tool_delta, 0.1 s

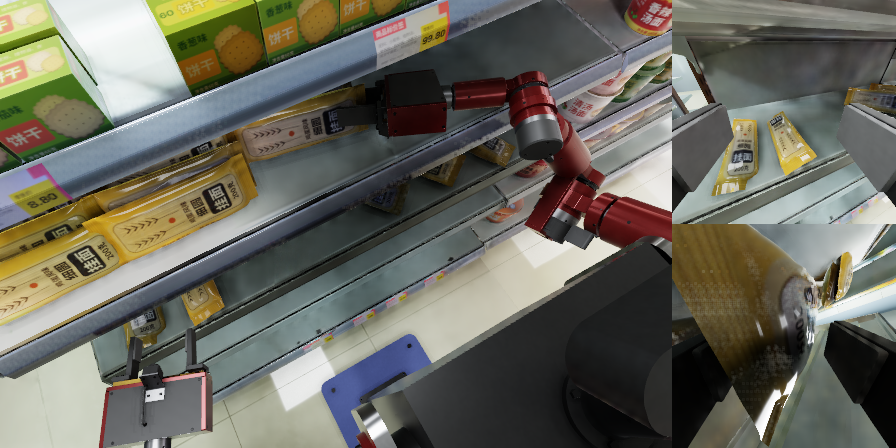R 18 508 441, -99 15 0, -7 -45 -89, 57. L -287 691 102, -16 10 98, 99 4 16, 78. Camera 1173, 0 91 42, 100 0 0

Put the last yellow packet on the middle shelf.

R506509494500500500476 L500500500500500500499
